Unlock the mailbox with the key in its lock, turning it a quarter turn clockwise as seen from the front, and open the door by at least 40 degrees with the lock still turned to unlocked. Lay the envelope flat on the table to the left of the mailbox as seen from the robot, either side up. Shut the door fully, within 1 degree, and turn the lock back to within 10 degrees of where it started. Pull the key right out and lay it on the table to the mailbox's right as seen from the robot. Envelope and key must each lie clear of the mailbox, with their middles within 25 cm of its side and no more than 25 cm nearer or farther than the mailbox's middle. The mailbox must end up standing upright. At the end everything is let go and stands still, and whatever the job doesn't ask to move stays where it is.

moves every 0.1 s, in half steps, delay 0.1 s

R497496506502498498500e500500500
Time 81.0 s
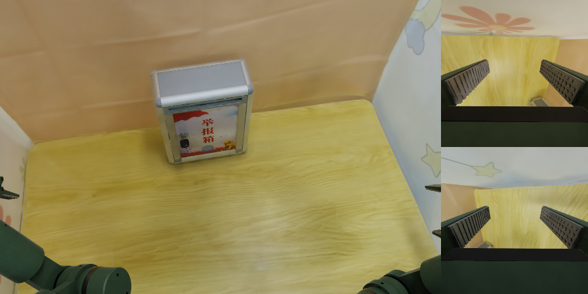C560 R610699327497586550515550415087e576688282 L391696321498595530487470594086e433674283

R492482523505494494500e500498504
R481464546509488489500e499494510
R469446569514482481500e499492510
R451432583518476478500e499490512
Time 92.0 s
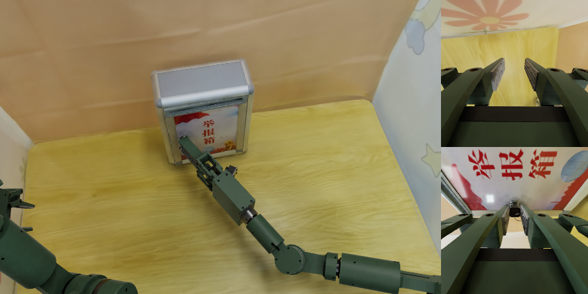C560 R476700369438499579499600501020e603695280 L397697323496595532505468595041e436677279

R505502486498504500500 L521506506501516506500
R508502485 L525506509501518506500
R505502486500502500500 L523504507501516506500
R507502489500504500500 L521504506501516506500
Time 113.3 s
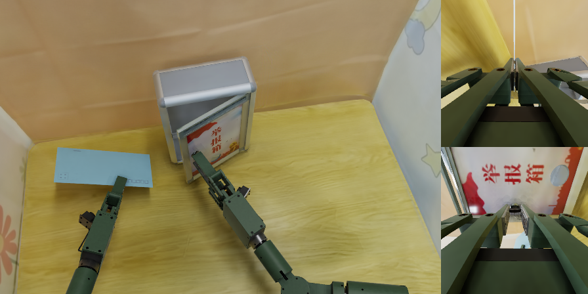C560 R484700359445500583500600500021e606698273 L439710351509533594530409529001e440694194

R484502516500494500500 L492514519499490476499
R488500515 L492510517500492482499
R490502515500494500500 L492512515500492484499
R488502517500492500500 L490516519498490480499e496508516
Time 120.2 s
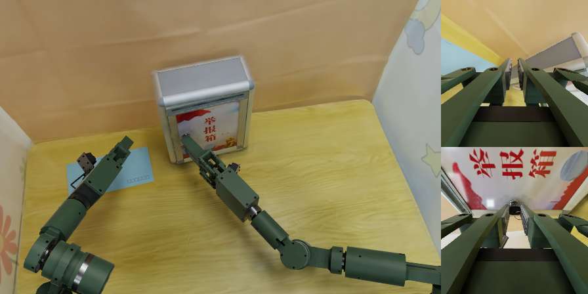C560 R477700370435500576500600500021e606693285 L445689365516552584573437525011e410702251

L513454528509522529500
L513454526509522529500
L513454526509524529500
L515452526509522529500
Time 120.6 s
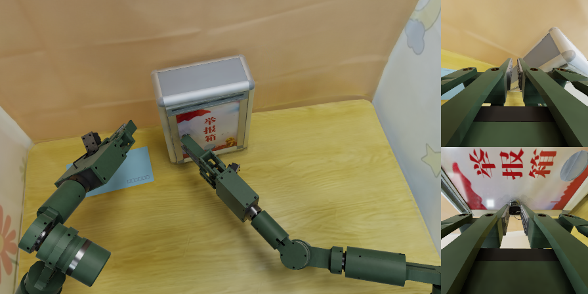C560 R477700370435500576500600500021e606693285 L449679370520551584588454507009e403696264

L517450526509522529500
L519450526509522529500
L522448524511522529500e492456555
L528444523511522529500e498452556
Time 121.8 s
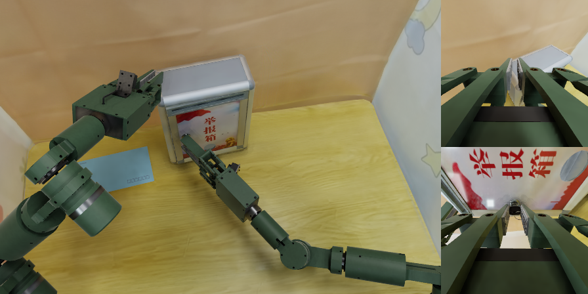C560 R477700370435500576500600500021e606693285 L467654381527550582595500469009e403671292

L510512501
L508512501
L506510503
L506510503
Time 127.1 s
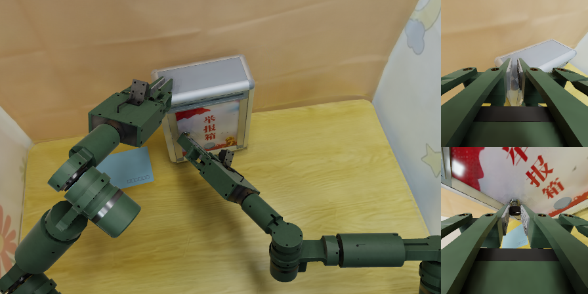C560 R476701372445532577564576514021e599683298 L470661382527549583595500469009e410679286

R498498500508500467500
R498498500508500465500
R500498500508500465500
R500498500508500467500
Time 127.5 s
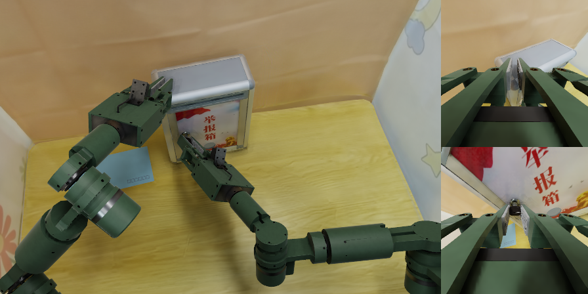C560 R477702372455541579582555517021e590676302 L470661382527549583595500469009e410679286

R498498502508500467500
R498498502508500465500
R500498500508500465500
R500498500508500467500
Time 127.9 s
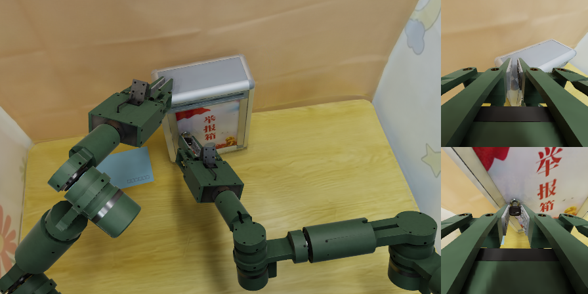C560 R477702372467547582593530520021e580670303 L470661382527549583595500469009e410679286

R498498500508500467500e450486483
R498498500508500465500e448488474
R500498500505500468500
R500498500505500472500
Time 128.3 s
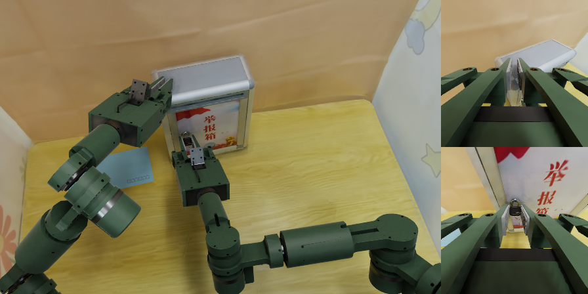C560 R477702372480550584598504521021e571666300 L470661382527549583595500469009e410679286

R498498500503500486500
Re495504491
hold
hold
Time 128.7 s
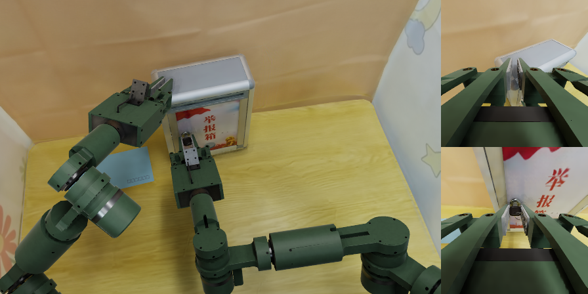C560 R477702372483550585598498520021e567665298 L470661382527549583595500469009e410679286

hold
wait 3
R503498494
R503498488
R503500486
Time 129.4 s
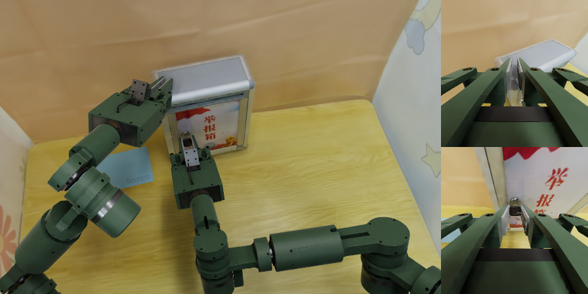C560 R478702371483550585598498521021e567665298 L470661382527549583595500469009e410679286

R504500484
R504500482
R504500482e501518486
R504500482e502520484
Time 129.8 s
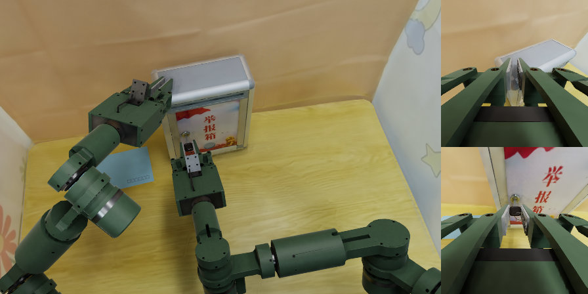C560 R479701367483550585598498521021e568667297 L470661382527549583595500469009e410679286

R504502482
R513502487 Le509508493
R523504490 Le511508493
R527506491 L500504498
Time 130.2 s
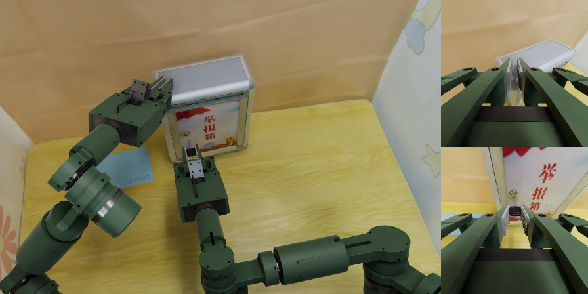C560 R481702364483550585598498521021e570670296 L470661382527550583595500469009e411679286

R521504494500502500500 L500504498
R522506500498504500500 L498500500
R526506503 L496498500
R528508505500504500500 L496496500
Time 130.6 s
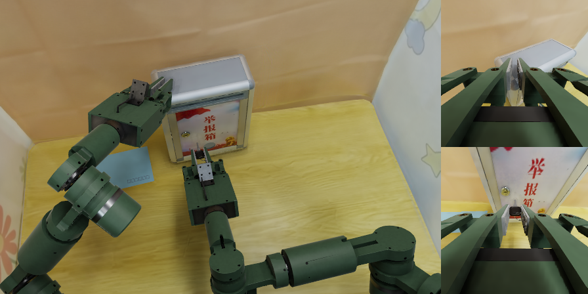C560 R486703364484551585598499519021e573672297 L470661382527550582595500469009e412679286

R528508505 L498494500
R526508505498504500500 L498494500
R528508505 L496494500
R518504502 L498496500
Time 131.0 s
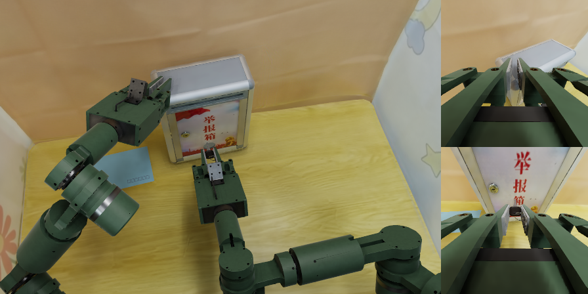C560 R492704365487551585599499516021e577674298 L469660382527550582595500469009e412678286

R518506504500504500500 L498496500
R523508507 L498494500
R527508507500504500500 L498494500
R527508507498506500500 L498494500
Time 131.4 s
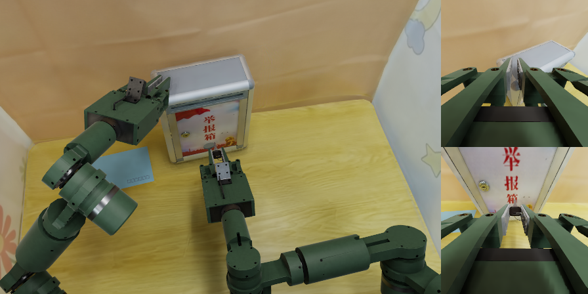C560 R497706366489551585599498514021e580675298 L469659382527550582595500469009e412678287

R525508507 L498494500
R525508507500504502500 L498494500
R527508507 L496494500
R518506504 L498496500
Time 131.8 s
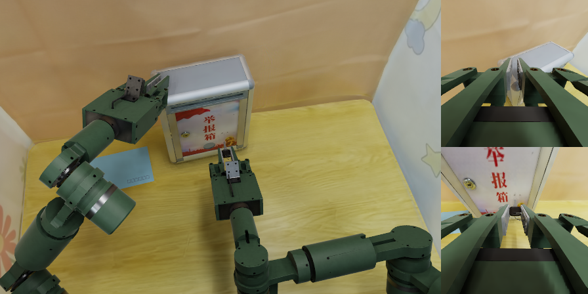C560 R502707367491551585599499511021e583677299 L468658382527550582595500469009e412677287

R519506506498504500500 L498496500
R523508507 L498496500
R525510507500504500500 L498494500
R527510509 L498494500
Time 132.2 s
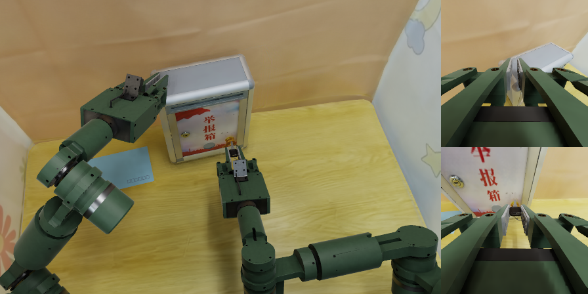C560 R506709368493552585600499509021e586678299 L468657382527550582595500469009e412677288

R527510509498504500500 L498494500
R527510509 L496494500
R525510507500504500500 L496494500
R520508504
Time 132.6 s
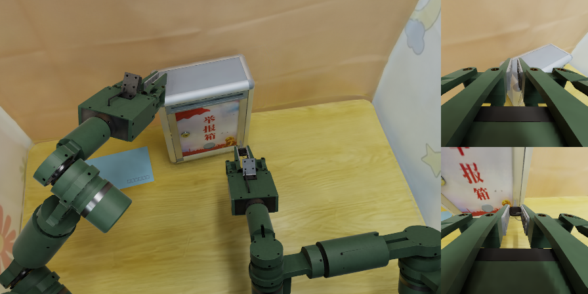C560 R512711370495553585600499506021e590679299 L467656382527550582595500469009e412676288

R517508506 L498496500
R523510508500502500500 L498496500
R525512509498504500500 L498494500
R525512509 L498494500
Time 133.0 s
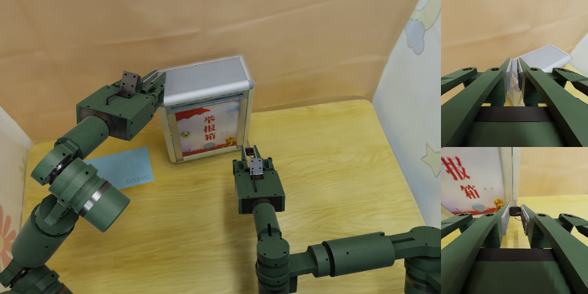C560 R516713371496553585600499505021e593680299 L467655381527550582595500469009e412675289

R525512509500504500500 L498494500
R525512509 L498494500
R525512509500504500500 L498494500
R519508508 L498496500
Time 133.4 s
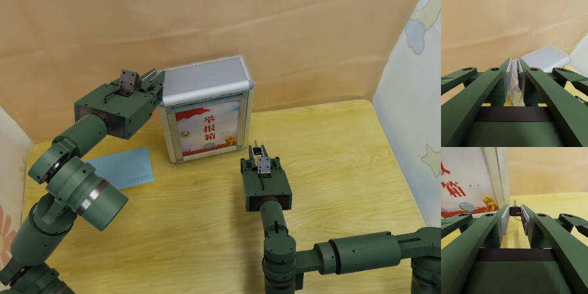C560 R521715373498553585600499502021e597681299 L467654381527550582595500469009e412675289

R517508508 L498496500
R521512508498502502500 L498494500
R525514509 L498494500
R525514509500504500500 L496494500
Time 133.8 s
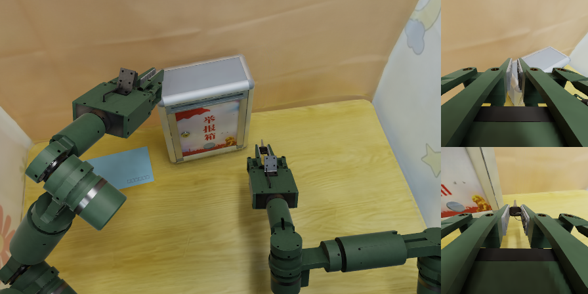C560 R525718375499554584600500501021e600682299 L466653381527550582595500469009e412674290

R523514510 L496494500
R523514510500504500500 L498492500
R519512506 L498494500
R517514506 L498494500
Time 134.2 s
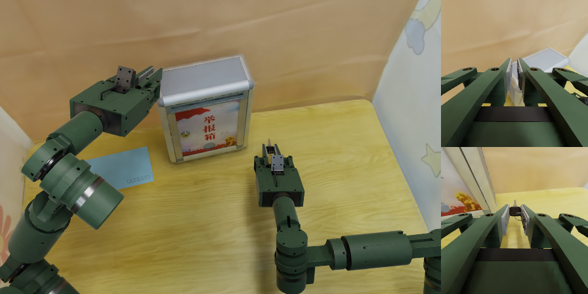C560 R530721376501554584600500499021e604683299 L466651381527550582595500469009e412673290

R519518508 L496492500
R521520508498502500500 L496490500
R521518508 L496492500
R517514506500504500500 L496494500e508500499
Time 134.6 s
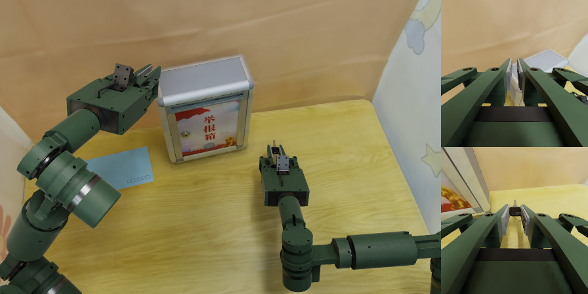C560 R534724378502554584600500498021e606683298 L465650381527550582595500469009e412672291

R512520503 L496490498
R506526503 L496486498
R506526503 L496486500
R504522500 L494484499
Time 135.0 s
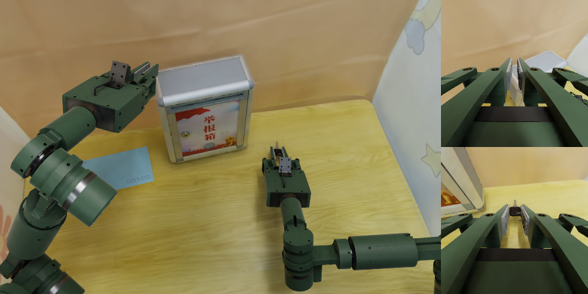C560 R535729379503554584600500497021e608684297 L464647381527550582595500469009e413671292

R502522500 L492480499
R502514500500500500514 L492480499
R502504500500500500514 L492480499
R500488498500500500526 L492482499
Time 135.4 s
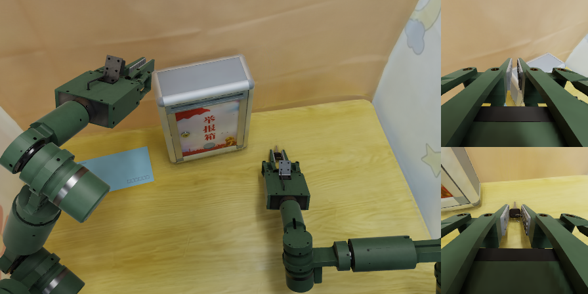C560 R536732379503554584600500497031e608685297 L462644380527550582595500469009e413668294

R501476494500500500518 L494484499
R501474492500500500512 L496486500
R500484496 L496492500
R498482498500500500514 L496494500
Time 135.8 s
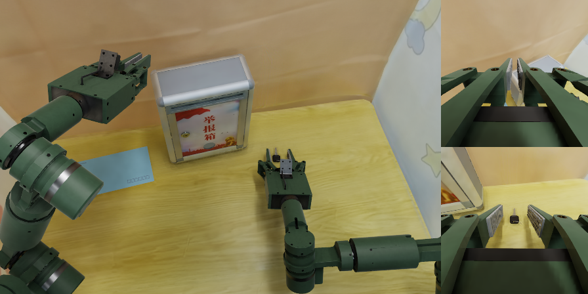C560 R536728378503554584600500497047e608684297 L462641380527550582595500469009e414666295

R498474496500500500514 L496492500
R501472494500500500511 L498492500
R501474494 L498492500
R498476496 L496492500
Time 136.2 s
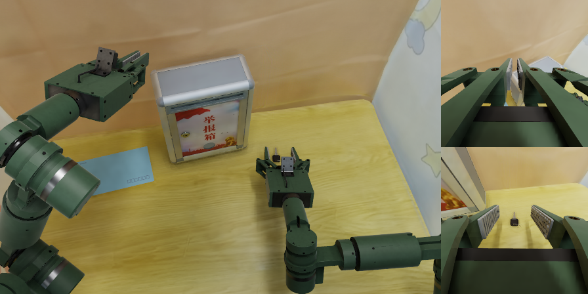C560 R536722376503555584600500497060e608684298 L461639380527550582595500469009e414665295

R500484498 L498496500
R500486498500500500508 L498496500
R500482498500500500508 L498494500
R500482498500500500507 L498494500
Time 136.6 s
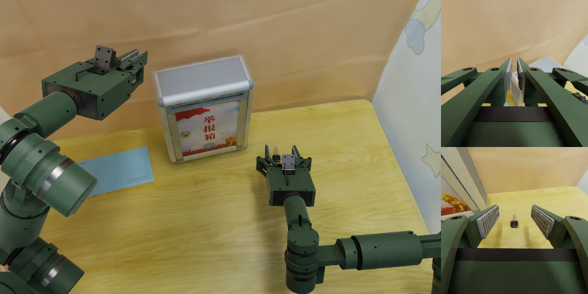C560 R536718376503555584600500497064e607683299 L460638380527550582595500469009e414664296

R500484498 L498496500
R500486500 L498496500
R500486500 L498496500
R500488498 L498496500
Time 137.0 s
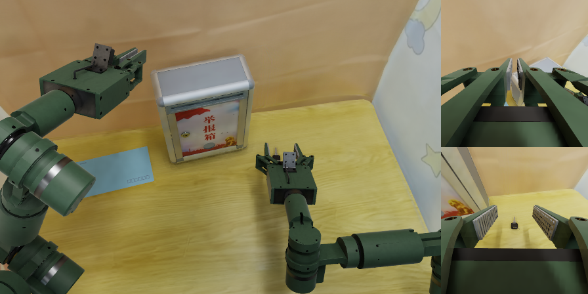C560 R536715375503555584600500497066e607682300 L460637380527550582595500469009e414663296

R500490498 L498496500
R500490500 L498496500
R500492500
R500480498500500500506 L496490500
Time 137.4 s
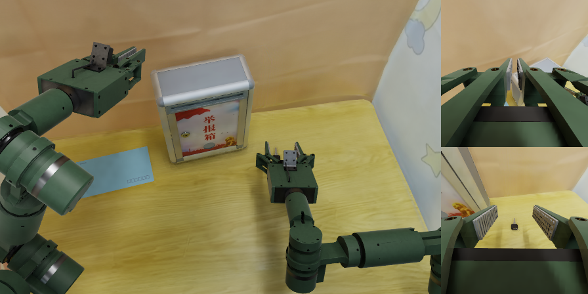C560 R536713375503555584600500497066e606682300 L460637380527550582595500469009e414662297

R500468496500500500506 L492482497
R498480498500500500505 L494488499
R500494500
hold
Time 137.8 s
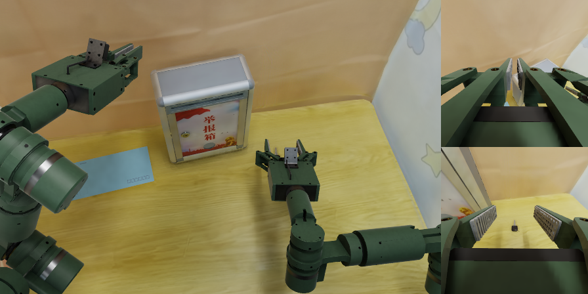C560 R536709375503555584600499497069e605681301 L459634380527550582595500469009e414661298

hold
hold
hold
hold
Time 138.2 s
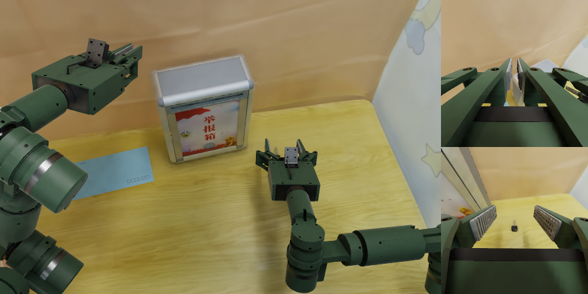C560 R536709375503555584600499497069e605681301 L459634380527550582595500469009e414661298

hold
hold
hold
hold
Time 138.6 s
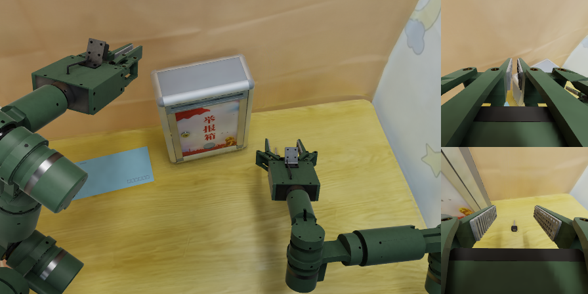C560 R536709375503555584600499497069e605681301 L459634380527550582595500469009e414661298

hold
hold
hold
hold
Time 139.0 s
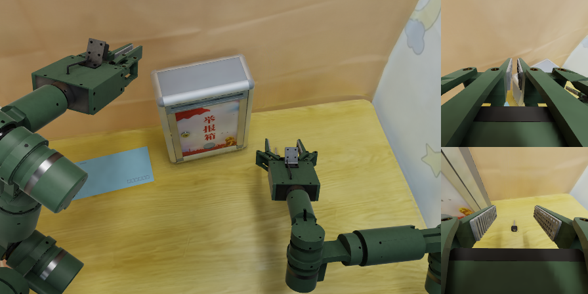C560 R536709375503555584600499497069e605681301 L459634380527550582595500469009e414661298

done
